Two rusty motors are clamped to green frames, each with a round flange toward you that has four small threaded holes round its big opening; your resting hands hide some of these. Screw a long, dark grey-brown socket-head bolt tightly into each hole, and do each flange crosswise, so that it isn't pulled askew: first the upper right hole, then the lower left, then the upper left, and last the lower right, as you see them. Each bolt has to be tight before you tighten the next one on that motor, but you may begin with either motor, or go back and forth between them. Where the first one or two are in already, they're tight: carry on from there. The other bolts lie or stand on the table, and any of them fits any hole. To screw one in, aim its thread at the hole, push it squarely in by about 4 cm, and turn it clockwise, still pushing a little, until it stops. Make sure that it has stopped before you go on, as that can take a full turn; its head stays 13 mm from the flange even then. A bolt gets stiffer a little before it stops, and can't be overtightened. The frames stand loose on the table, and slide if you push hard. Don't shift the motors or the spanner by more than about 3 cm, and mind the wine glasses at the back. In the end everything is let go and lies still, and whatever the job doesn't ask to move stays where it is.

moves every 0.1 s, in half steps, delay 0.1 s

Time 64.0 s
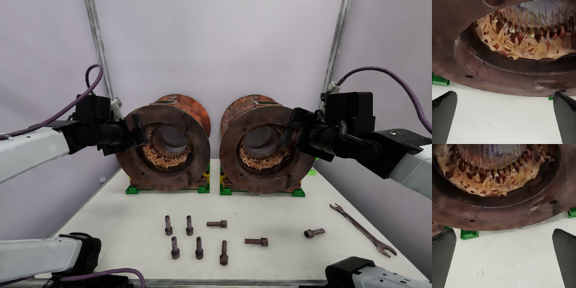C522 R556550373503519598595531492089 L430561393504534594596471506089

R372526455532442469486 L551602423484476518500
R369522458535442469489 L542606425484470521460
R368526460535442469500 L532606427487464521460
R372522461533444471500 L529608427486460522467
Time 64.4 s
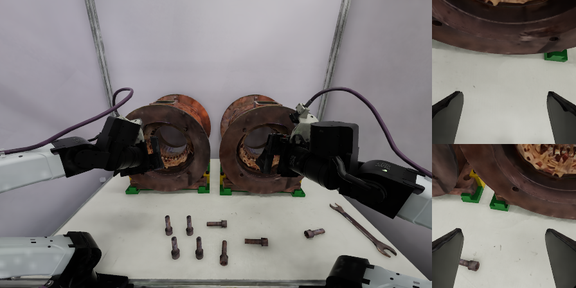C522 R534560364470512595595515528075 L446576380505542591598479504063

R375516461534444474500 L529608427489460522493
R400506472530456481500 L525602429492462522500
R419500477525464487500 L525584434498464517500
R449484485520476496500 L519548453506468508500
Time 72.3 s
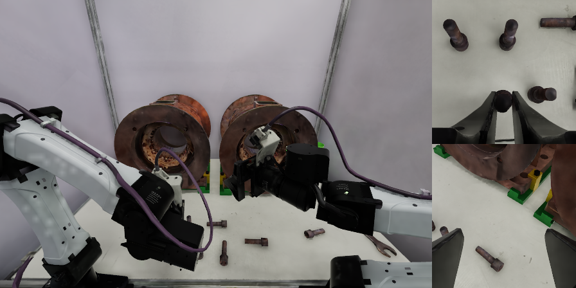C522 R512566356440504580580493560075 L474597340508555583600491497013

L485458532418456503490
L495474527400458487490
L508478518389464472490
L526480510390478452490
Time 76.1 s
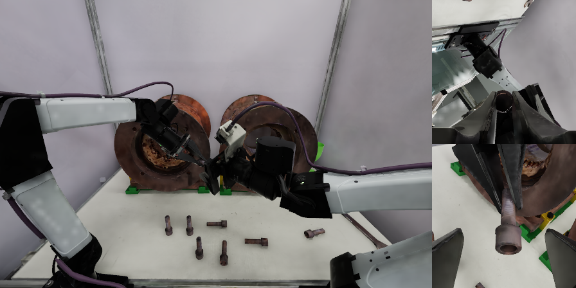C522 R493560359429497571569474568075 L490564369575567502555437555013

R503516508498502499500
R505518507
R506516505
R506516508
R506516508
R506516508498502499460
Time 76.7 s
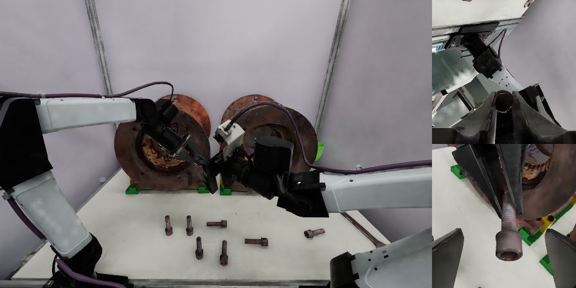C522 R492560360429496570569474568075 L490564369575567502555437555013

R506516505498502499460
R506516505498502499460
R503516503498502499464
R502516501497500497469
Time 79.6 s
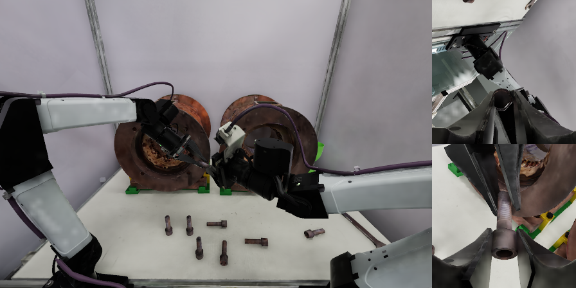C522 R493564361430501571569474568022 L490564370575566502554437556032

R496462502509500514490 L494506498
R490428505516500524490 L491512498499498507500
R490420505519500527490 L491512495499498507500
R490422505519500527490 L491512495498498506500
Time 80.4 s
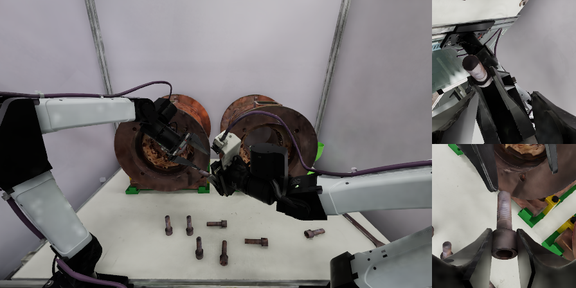C522 R494568361430505571568473568022 L489563370576565503553437557049

R509460489508500512490 L430530492506504527500
R516472485506500508490 L422566477510508540500
R538480490512508495490 L416616459518510568494
R556490496519514482490 L407654451525510590494
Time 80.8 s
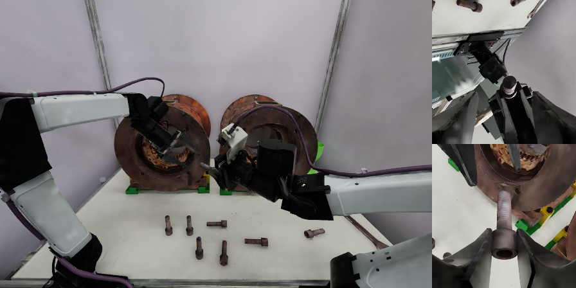C522 R496562360430497572570475567022 L480565371569572507558439554049

R595502516534530452490 L403672453535512610500
R627512534543542429490 L404668459545514619500
R653520553549554404490 L405646478558514619500
R670522566550562390490 L405626494568514614500
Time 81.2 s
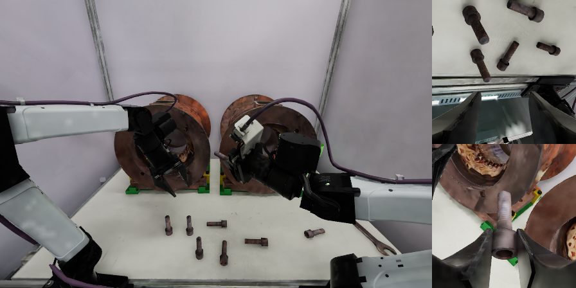C522 R508554361439491578573455552022 L471587361532593515584464540044

R675524570545564378490 L419590514566508592500
R672524567538564371490 L434562527559504570500
R667522563526560366490 L450532536544496544500
R663518562519558365490 L463516534532492528500
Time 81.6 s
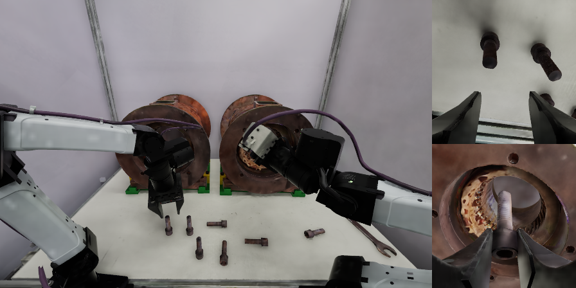C522 R536551372466492594553416512022 L463601357497593537597493524044

R654514560508554366490 L473510525521492518500
R640508558501546371490 L478512516512496516500
R599512557494532391490 L481514510509498514500
R564510558491520413490 L481514507507498514500
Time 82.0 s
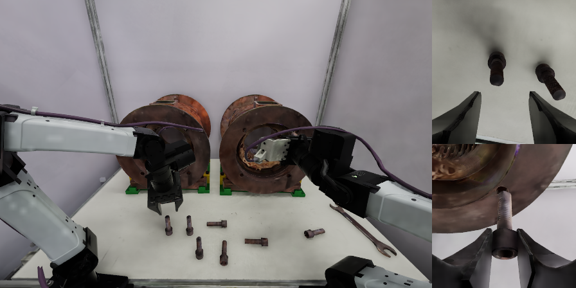C522 R565550380499497600500400497022 L462601360492589545596495526044

R520508547493504444490 L483514504505498512500
R495500536498494466490 L489508504503498508500
R487488518504492483490 L493506502
R488484511505492491490 L494504500
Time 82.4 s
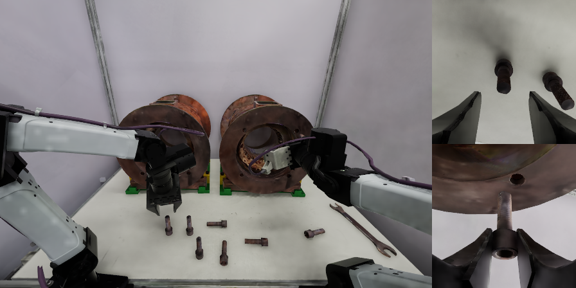C522 R572553387506503600472404505022 L460603361488587547596499527044

R492490509504494495490
R493494508503496497490
R493494508
R493494508
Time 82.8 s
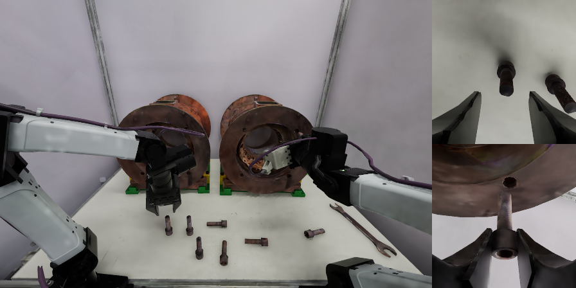C522 R571552387504502600470405503022 L459603361487587547596500527044

R495496506
R496496505
R499496502
R499496502
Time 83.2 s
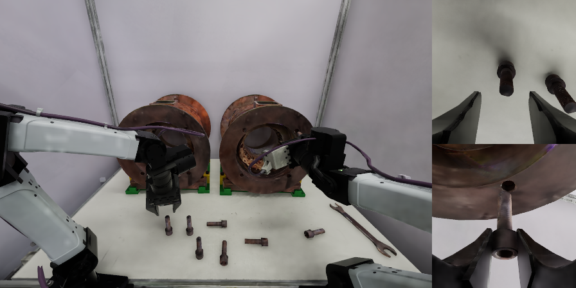C522 R571552388503501600469405502022 L459603361487587547596500527044

hold
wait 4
R500496506
R502496513
R502496515
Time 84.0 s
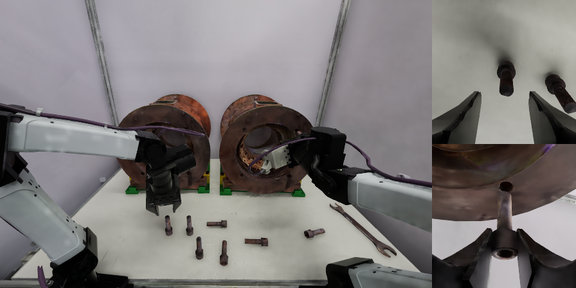C522 R571551389503501600469405502022 L459603361487587547596500527044

R504498517
R502498513
R502494510
R500494506
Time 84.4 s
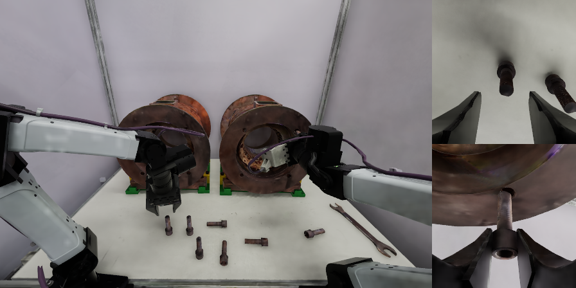C522 R571552391503502600469405503022 L459603361487587547596500527044

R500494503
R502496501
hold
hold
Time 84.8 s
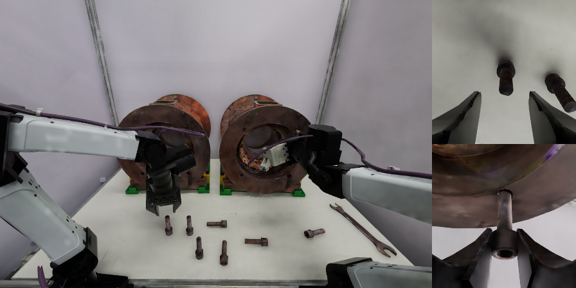C522 R571551392503501600469405502022 L459603361487587547596500527044

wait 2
R502498501
R503498503500500497490
hold
R500500503
hold
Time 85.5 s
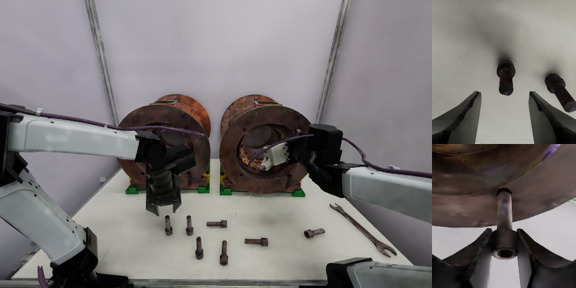C522 R571551392503501600469405502022 L459603361487587547596500527044

hold
R499500502
hold
R499500504
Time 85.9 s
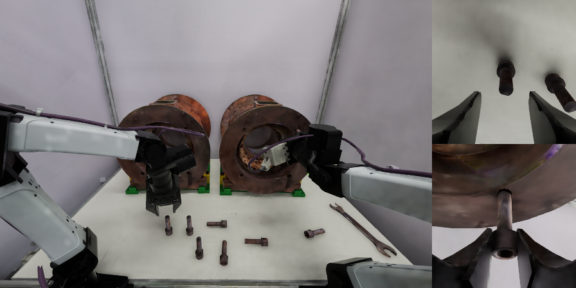C522 R571551393503501600468405502022 L459603361487587547596500527044

R499500504
R499500507
R501500508
R501500511
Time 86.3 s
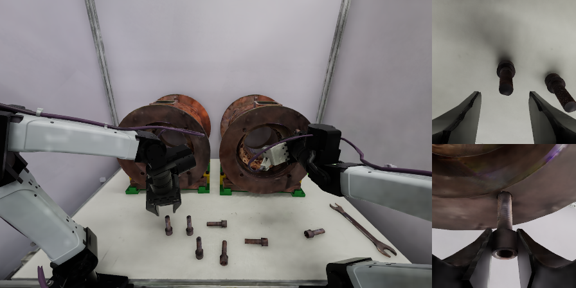C522 R571551393503501600468405502022 L459603361487587547596500527044

R501500514
R502500515
R502500515502500504490
R502500515
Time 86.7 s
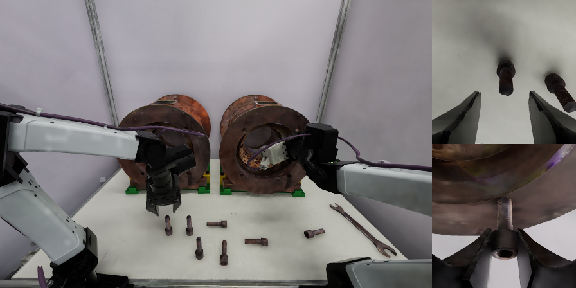C522 R571551396503501600468405502022 L459603361487587547596500527044

R501500517
R502498515
R502498515
R504500517
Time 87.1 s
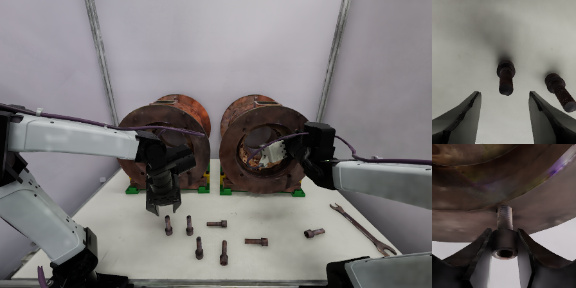C522 R571551398503501600468405502022 L459603361487587547596500527044

R504500514
R502500515
R502500515
R502500513
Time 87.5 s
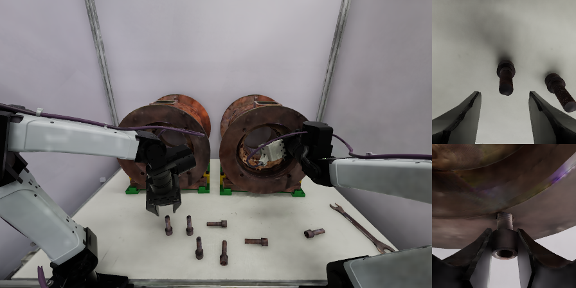C522 R571551401503501600468405502022 L459603361487587547596500527044

R501500514
R500502516
R501502517
R500500500500500500490
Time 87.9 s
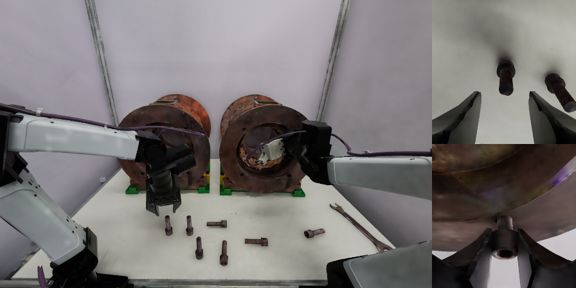C522 R572551402503500600468405501022 L459603361487587547596500527044

hold
R501500498
R500500497
R500502494
R500502494
R499500492
R501502490
R502502489
R504504493499500531490
R504508498499500562490
R501504498499500608490
R498502499500500640490
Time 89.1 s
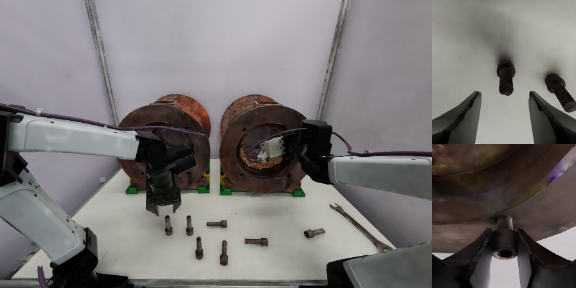C522 R571551402503500600481402500022 L459603361487587547596500527044

R497500497500500659490
R497500497500500667490
R495498496501498670490
R495496496502496671490
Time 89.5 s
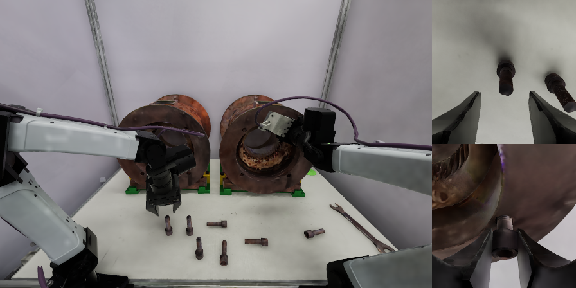C522 R571548402504500600547412498022 L459603361487587547596500527044

R497494495504496673490
R495492493505496671490
R497498492505498671490
R499502492505498671490
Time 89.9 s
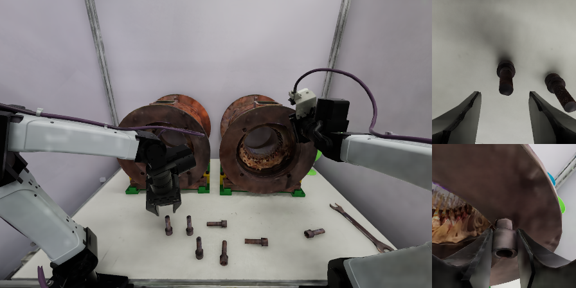C522 R573546402504501600595470496022 L459603361487587547596500527044

R499502492504498673490
R502500491504496673490
R501500493506496673490
R504500493506498673490
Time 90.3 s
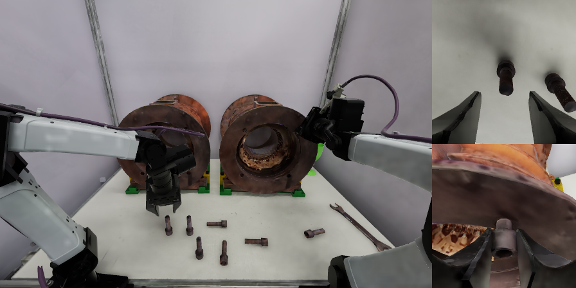C522 R575546402504503600589545495022 L459603361487587547596500527044

R500500500500500500490
R500500500500500500490
R500500500500502482490
R504502498
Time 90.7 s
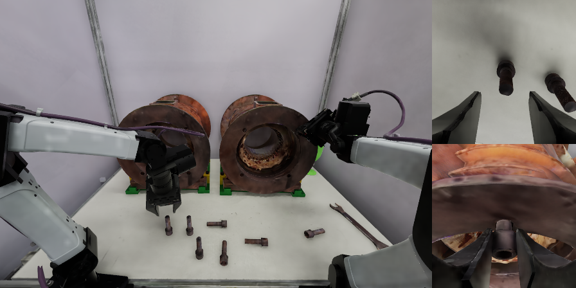C522 R577546402503502600574567496021 L459603361487587547596500527044

R502504501499504531490
R500504503503506558490
R503506503504504596490
R504506501506502624490
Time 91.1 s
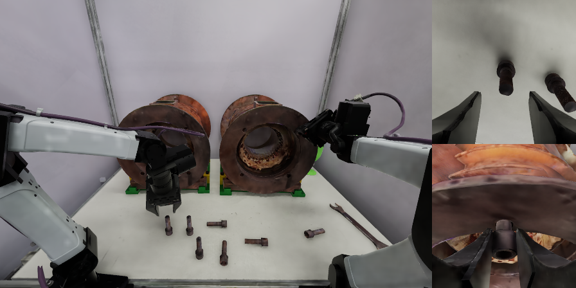C522 R577546402504503600566575495021 L459603361487587547596500527044

R500500500500500500490
R500500500500500500490
R500498500499500486490
hold
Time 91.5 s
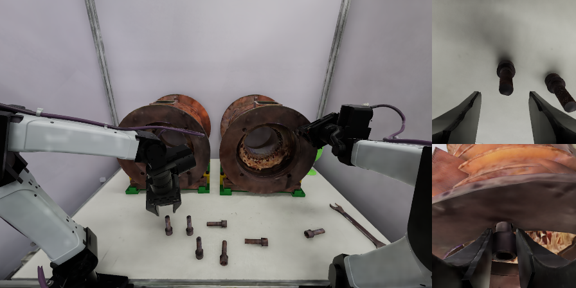C522 R578546402504503600553585495021 L459603361487587547596500527044

hold
R503504500500502524490 L503512500498502499500
R502506501500502545490 L504524501
R502506501502502544490 L506536502
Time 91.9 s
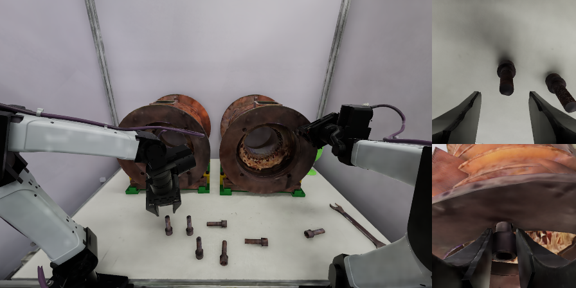C522 R578546402504503600551586495021 L459604361487587547596500527044

R500506500501502535490 L509540505
R500504500503502524540 L513540506
R500504500503500521540 L512538508
R500504500503500518540 L512530508
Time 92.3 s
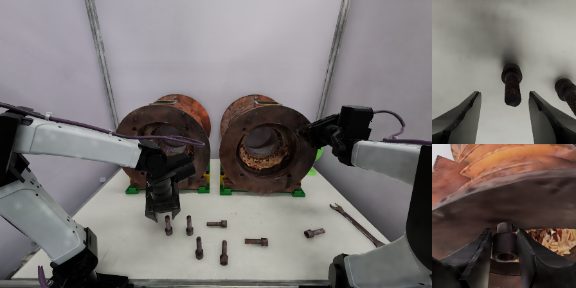C522 R578545402505502600541591496041 L458610360486588546596502527044

R501524498494500513517 L510522506501500496500
R498540499488500508513 L512508505
R498544499486500507508 L512498508
R498540499487500502500 L510496506
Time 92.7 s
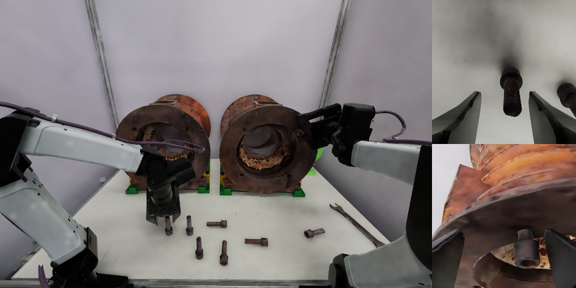C522 R578542403505498600536593500074 L458612360486588546596501527044

R500530500489500501500 L510496506
R500520500493500499500 L510496506
R500512500 L510496506
R500508500 L510496506
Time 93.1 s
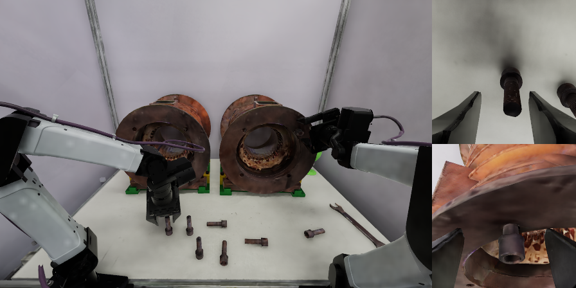C522 R578546402505502600534594497074 L458613360486588546596501527044

R500504500 L510496506
L510494506503500497460
L510492506503500497460
L509494505503500497470
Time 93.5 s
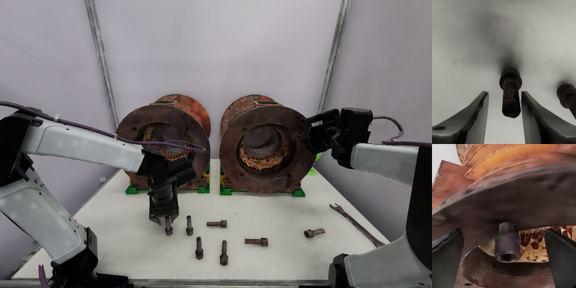C522 R578546402505503600534594496074 L459613360486588546596501527022

L504496501501502498487
L503494503501500498487
L503494503501500498487
L503494503
